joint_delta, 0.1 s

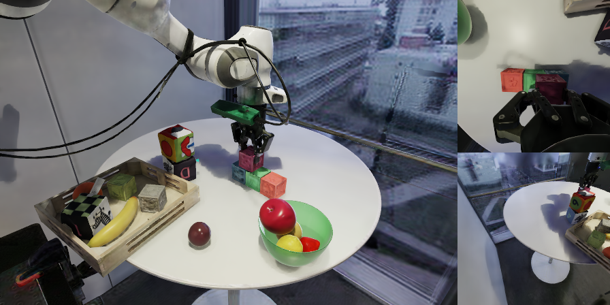R joints 7 41 -12 -86 9 126 -9, 710 -34 93, -2 0 -100, -4 100 0, 46. Camera 190 -490 483, 60 64 -48, 72 -69 0

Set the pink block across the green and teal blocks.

R499499502490503516497460
